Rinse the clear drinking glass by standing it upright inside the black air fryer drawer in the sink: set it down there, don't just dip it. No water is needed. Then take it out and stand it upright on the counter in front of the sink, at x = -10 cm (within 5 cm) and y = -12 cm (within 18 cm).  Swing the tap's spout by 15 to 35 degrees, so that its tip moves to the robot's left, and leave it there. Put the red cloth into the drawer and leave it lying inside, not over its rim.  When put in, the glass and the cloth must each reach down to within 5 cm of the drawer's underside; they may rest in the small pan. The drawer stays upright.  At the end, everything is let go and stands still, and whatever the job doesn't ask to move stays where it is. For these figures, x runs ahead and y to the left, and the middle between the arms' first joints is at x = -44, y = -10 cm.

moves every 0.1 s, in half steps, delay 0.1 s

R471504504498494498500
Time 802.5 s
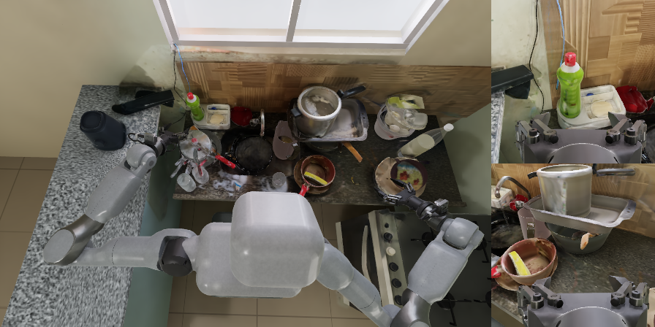C569 R646745318463560571589500546090e620718193 L424736386526554580596498471090e361694250

R441510507497486497500
R427514506497482497500e505460487
R429514507495484495500e507448485
R427518504491484494500
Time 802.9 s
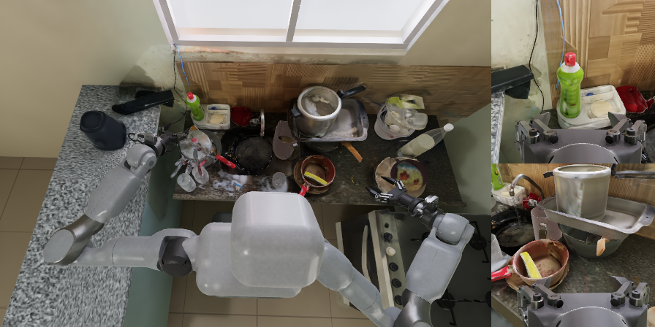C569 R635746320458561567584499554090e620715192 L424736386526554580596498471090e361694250

R427512506495482495500
R426512508497482495500e510466500
R426514508497482495500e512458503
R427516504493482496500
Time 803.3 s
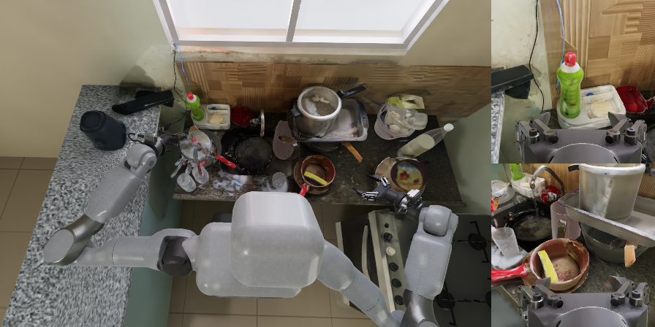C569 R623748321454564561578497562090e622709191 L424736386526554580596498471090e361694250

R429512507495484495500
R426510508497484495500
R425512506495482497500e519472516
R426514508495482495500e521468523
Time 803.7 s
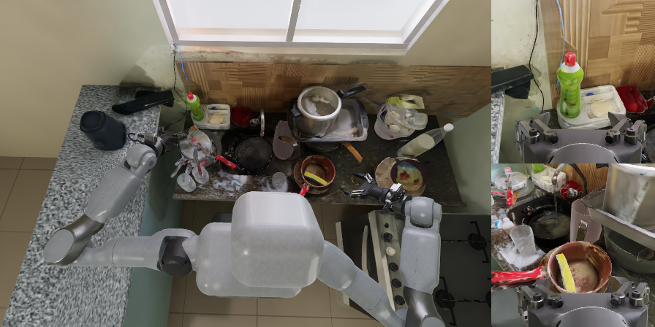C569 R607751323448568552569497572090e625705194 L424736386526554580596498471090e361694250

R425516508495482495500
R425514506497482495500
R427516506497482495500
R427518506495482495500
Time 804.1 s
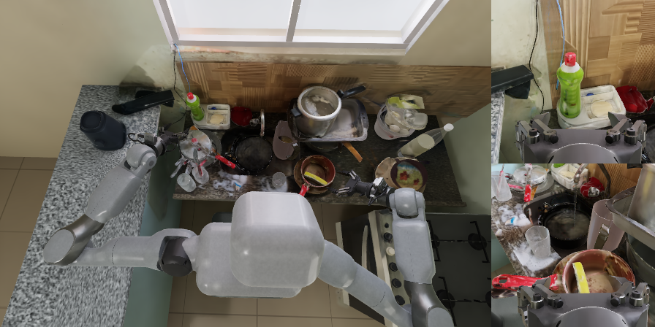C569 R593754325445571544560497580090e629701199 L424736386526554580596498471090e361694250

R427520506495482497500
R427522506495482497500e528476549
R427524506495482495500e529474556
R427524504495482495500
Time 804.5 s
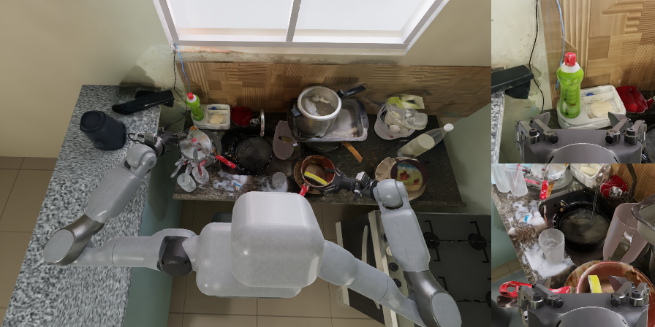C569 R579758326443574536551498586090e634698208 L424736386526554580596498471090e361694250

R427522506497482495500
R427526504495482497500
R432524503495482497500
R455516500497488497500
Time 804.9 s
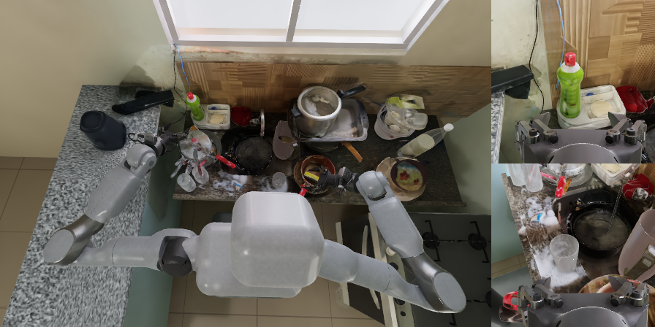C569 R565762328441576527541498591090e639695220 L424736386526554580596498471090e361694250

R461514500498490498500
R465514502498492498500
R465512500496490499500
R471510500496492499500
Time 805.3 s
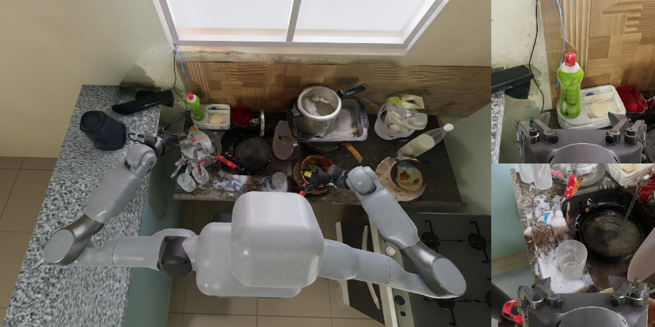C569 R558765329441578522534499594090e641694228 L424736386526554580596498471090e361694250

R479510502
R482508500498496500500
R484508498
R486506499498496498500
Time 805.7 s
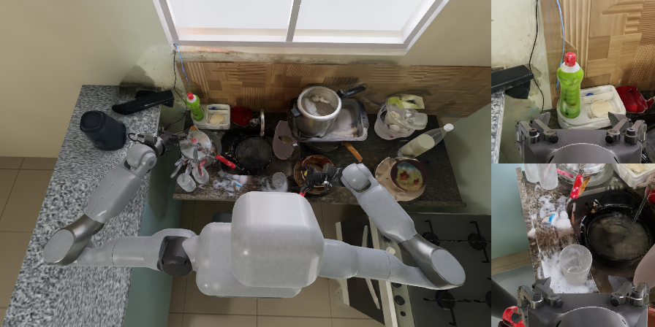C569 R554766329441578519531500595090e642694234 L424736386526554580596498471090e361694250

R488506499
R485506501500496500500
R490506500
R494504499
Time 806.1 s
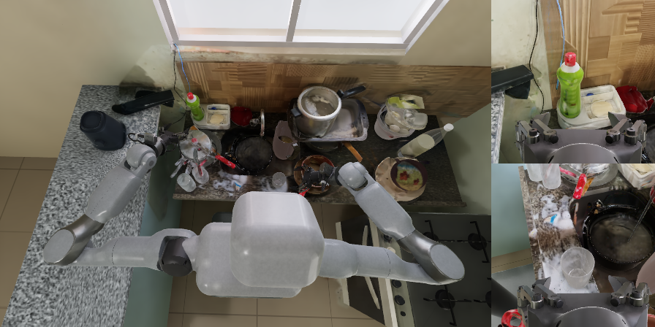C569 R552767329441579518529500596090e642693237 L424736386526554580596498471090e361694250

hold
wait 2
R483524504
R463548510
R460550504
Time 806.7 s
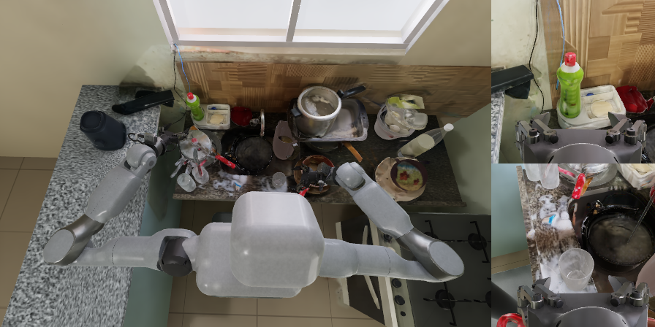C569 R549770331441578519530499595090e642693240 L424736386526554580596498471090e361694250

R465544500
R471538504
R473534502
R477528501498498500500
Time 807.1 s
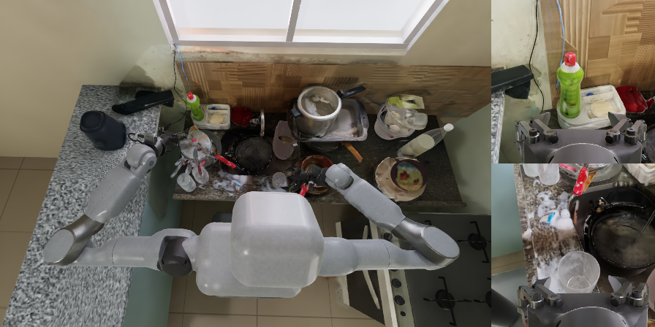C569 R543778332441579518529500596090e643693248 L424736386526554580596498471090e361694250

R484522500
R485518501
R489514502
R490512500
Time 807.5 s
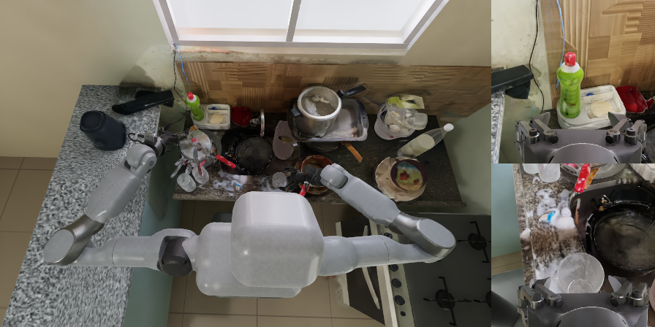C569 R539782333441579517529500596090e642693254 L424736386526554580596498471090e361694250

R491512502
R492512500
R492510500
R494508501
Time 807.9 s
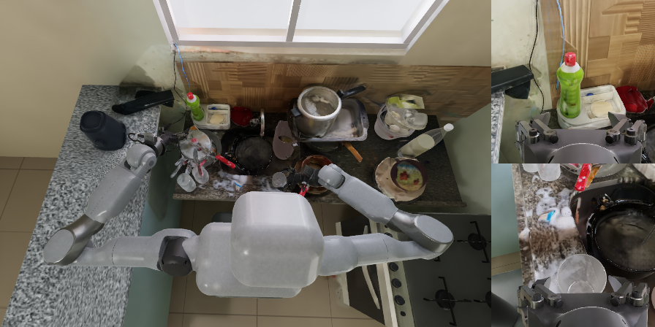C569 R538784333441579517529500596090e642693256 L424736386526554580596498471090e361694250

R498504502500498500465
R500502500500500500465
R500502500500500500475
R500500500500500500489
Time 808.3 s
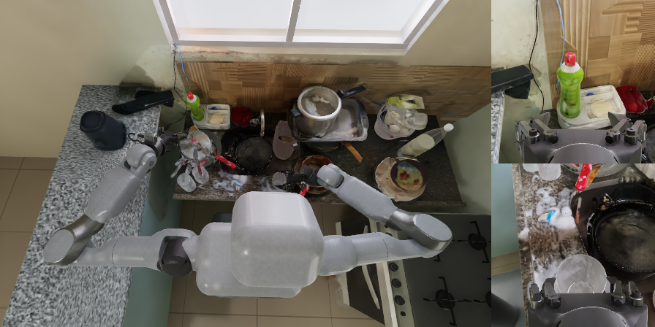C569 R537785333441579517528500596067e642693257 L424736386526554580596498471090e361694250

R500500498500500500488
R500500500500500500488
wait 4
R494468519500502500490
R487436538500506500490
R470444563504512501490
R458472571504518499490
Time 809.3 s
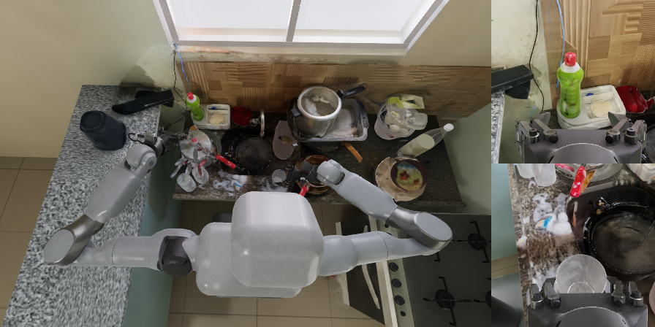C569 R536779337442579518533502595068e641693260 L424736386526554580596498471090e361694250

R456492558502518498490
R453496555502516500490
R453498557502518500490
R453498557502518500490e471486577
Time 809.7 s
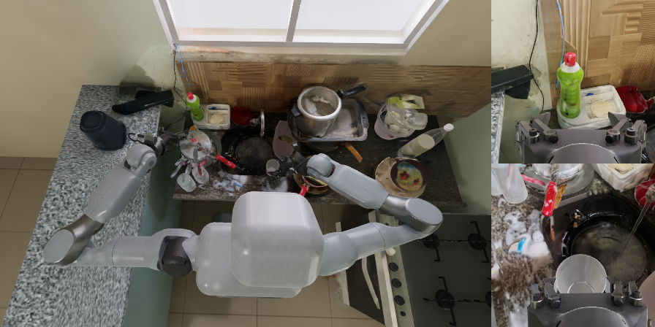C569 R528778350446579528547501588068e638693273 L424736386526554580596498471090e361694250

R449500554500516502490e466480581
R454502559500518498490
R454500559502518498490
R452514551502514500490
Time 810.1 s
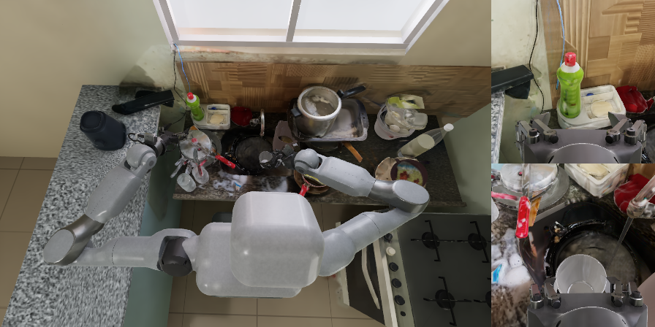C569 R520779362451580536560501580068e631691288 L424736386526554580596498471090e361694250

R454528551502512502490e451488573
R459534544500510500490e450480569
R471544537
R472552535
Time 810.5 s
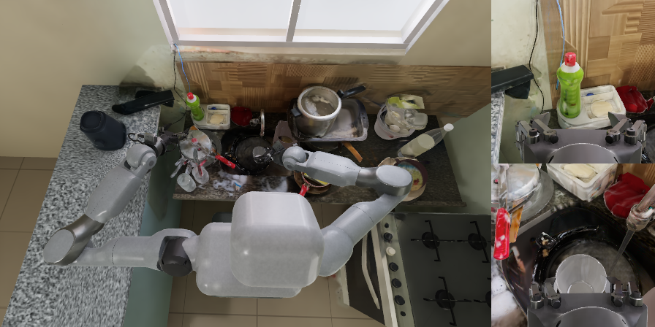C569 R513785371454579540567501574068e623691300 L424736386526554580596498471090e361694250

R477560530
R481566522e463512537
R482566518e464514533
R489562514
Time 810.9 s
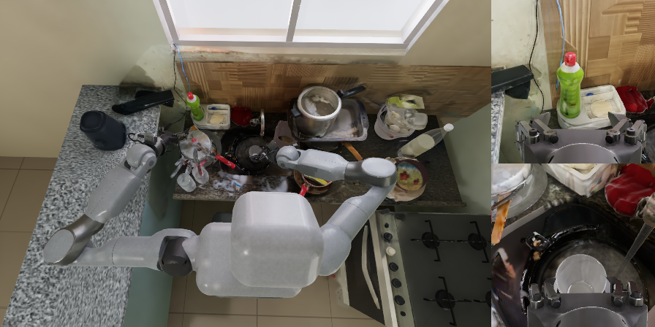C569 R509797377454579541567501574068e616694308 L424736386526554580596498471090e361694250

R490538510
R493530505
R495530505
R498532502
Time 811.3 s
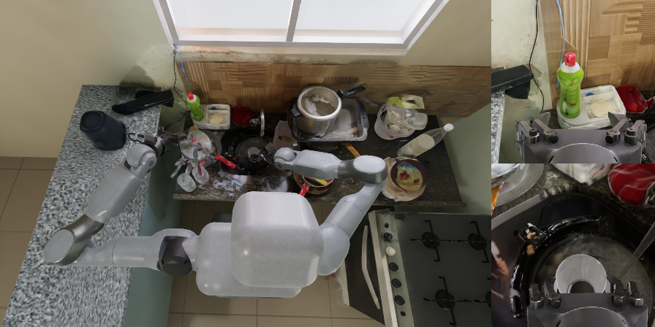C569 R508806379455579540567500575068e612697311 L424736386526554580596498471090e361694250

R498526502
R496518501
R495514503
R497510503
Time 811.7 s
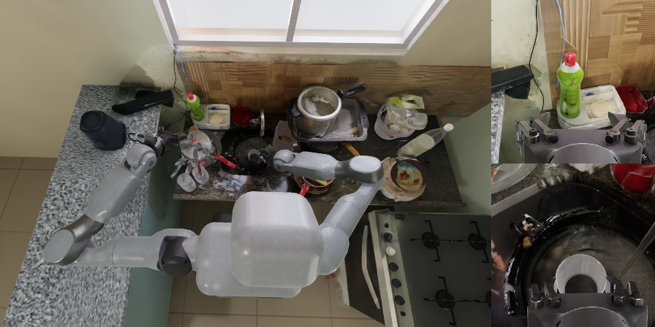C569 R508811378455580540567500575068e611700312 L424736386526554580596498471090e361694250

R497510503
R497510503
R496510501
R496506501
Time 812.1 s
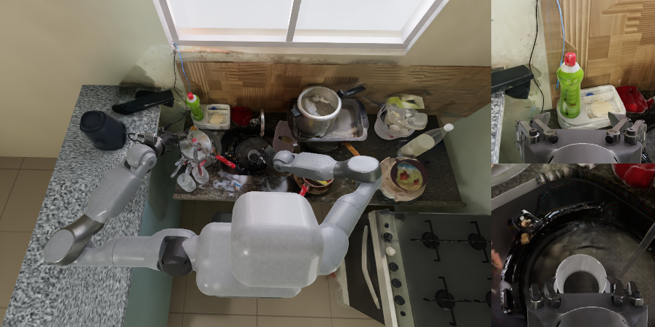C569 R508814378455580540567500575068e610701313 L424736386526554580596498471090e361694250

R497500503
R497498505
R497496505
R497496503
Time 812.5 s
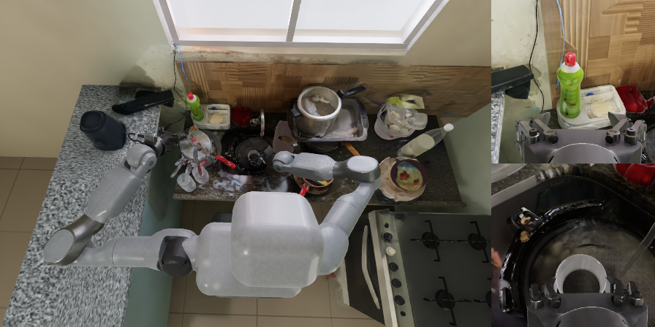C569 R508815378455580540567500575068e609702313 L424736386526554580596498471090e361694250

R497496503
R498496502
R498496502
R500498502
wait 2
R500502502
R500504502
R500508500
R498512498
R500512498
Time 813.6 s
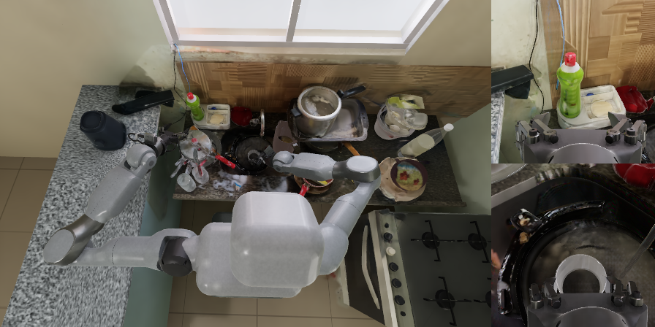C569 R507815379454579541567500575068e609702313 L424736386526554580596498471090e361694250

R500500500
R500500500
hold
hold
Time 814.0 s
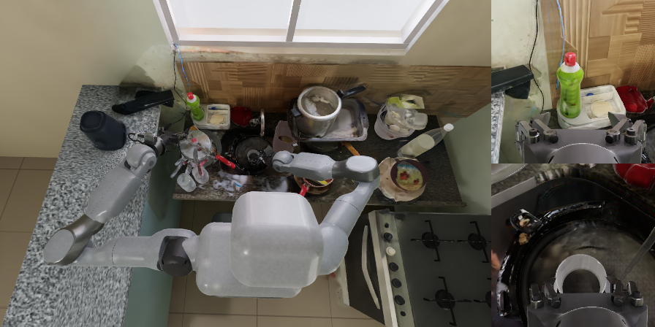C569 R507815379454579540566500575068e609702313 L424736386526554580596498471090e361694250

R500502500502500500523
R500502500502500500523
R503504497500500500518
R503502497498500500505
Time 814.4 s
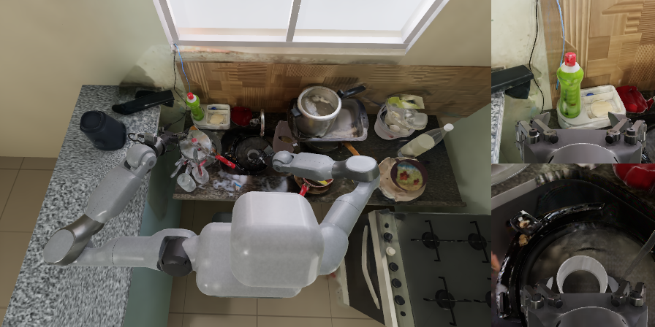C569 R507815380454579541566500575086e609703313 L424736386526554580596498471090e361694250

hold
hold
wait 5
L529504506494498501500
L558508515489496502500
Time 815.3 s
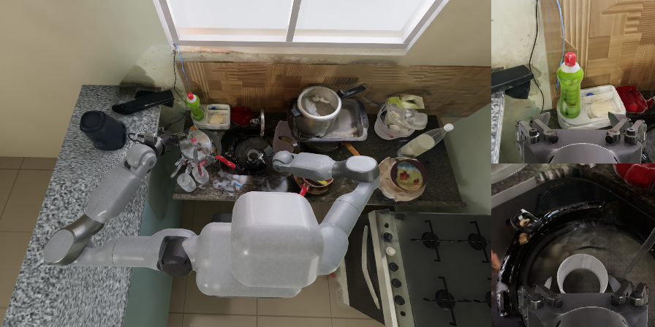C569 R507815379454579540566500575088e609702313 L425736387525555580596497471090e362691252

L570510516487498505500
L540512505491498504500
L541506509493498505500
L557512513487496503500
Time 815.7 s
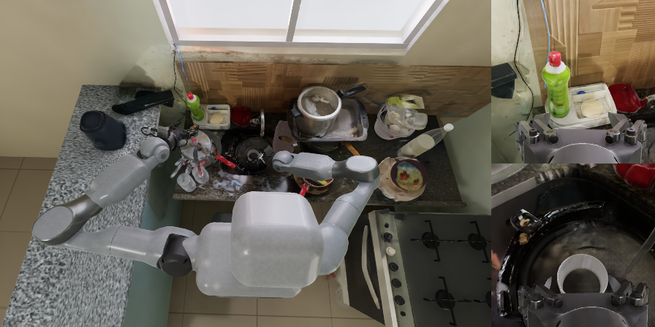C569 R507815379454579540566500575088e609702313 L436738389522561576597497474090e365672265

L572506518487498505500
L538504513493498503500e534450551
L540504513493498503500
L552512514489494504500
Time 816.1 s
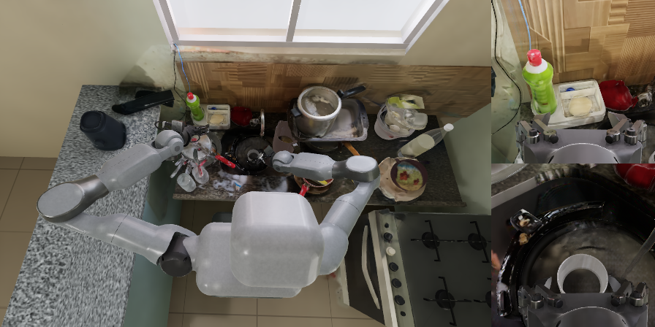C569 R507815379454579540566500575088e609702313 L447739391520567572597496477090e373659279

L571506520489496504500
L540504513493498503500
L537508518493498503500
L551520521487494501500
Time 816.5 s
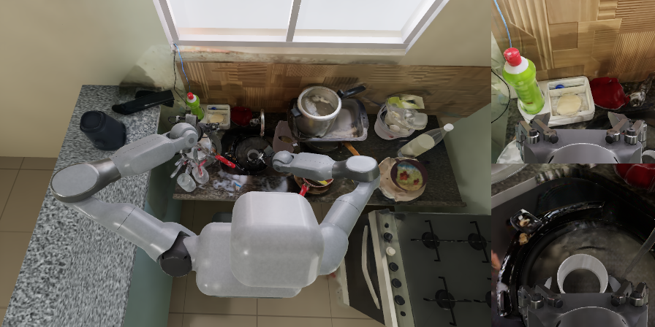C569 R507815379454579540566500575088e609702313 L458741394516572567598497480090e384652292

L566520527487496503500
L556526533487494503492
L551534536487494503492
L549536537487494503494
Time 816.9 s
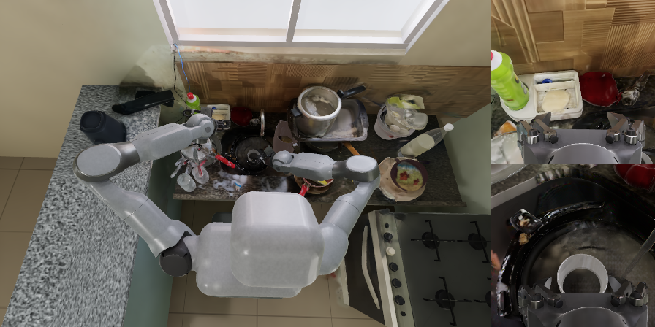C569 R507815379454579540566500575088e609702313 L470746399513579560599496484085e397649305

L545540539487494503490
L540544542487494503492e553542559
L536548541487494503494e547554557
L523528526494496501500
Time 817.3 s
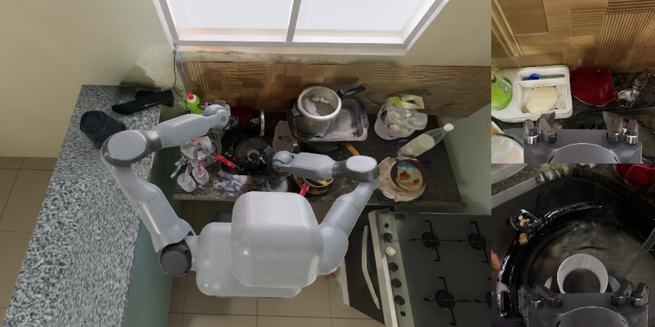C569 R507815379454579540566500575088e609702313 L478754405509584553599498487075e408652316

L523528528494496501492
L530540533489494502492
L533546536487494503494e550558544
L519528527493496503500e523554528
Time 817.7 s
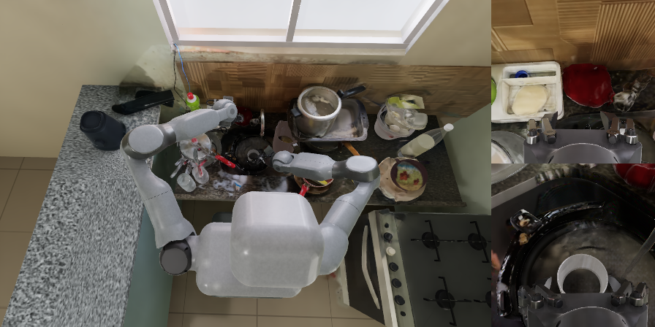C569 R507815379454579540566500575088e609702313 L485763411506589546600498491067e418660324

L517522524496496499492
L520524521494498501492
L518524518494498501494
L513518517496496501500e513546515
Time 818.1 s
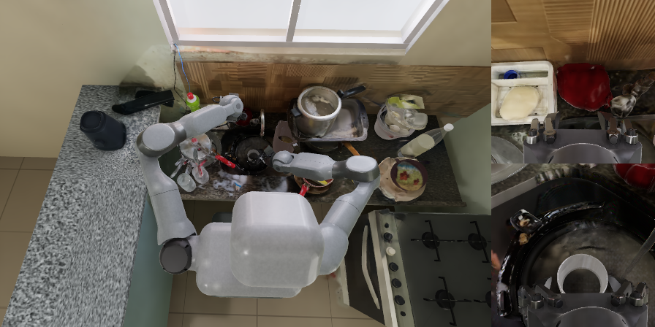C569 R507815379454579540566500575088e609702313 L489768416504591542600499493059e424668329

L509514514e503548513
L512512509497498497500
L506510510
L508508508496498501500
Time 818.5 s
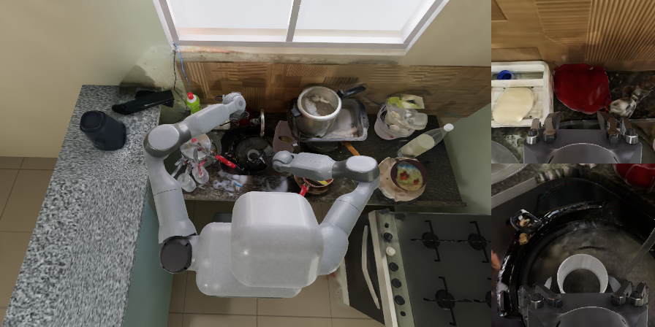C569 R507815379454579540566500575088e609702313 L490771418503592540600499494058e426675331

L511512506e510534508
L508510510e505540507
L505508503
hold
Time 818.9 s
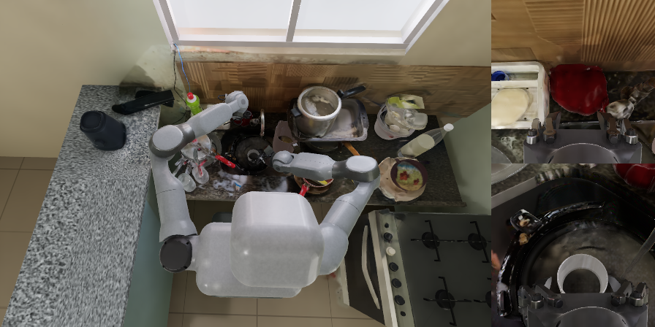C569 R507815379454579540566500575088e609702313 L492773419502593538600500495058e428680333

hold
hold
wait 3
R500502500500500500466
R500502500500500500466
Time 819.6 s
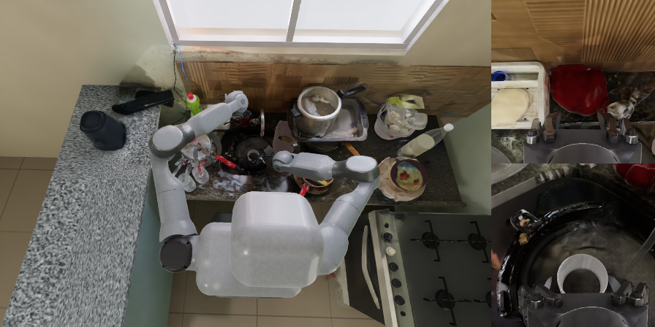C569 R507815379454579540566500575084e609702313 L492773419502593538600500495058e428680333

R498500500500500500476
R498500500500500500489
R498500500500500500489
R500500500500500500489
R499454496
R500406492
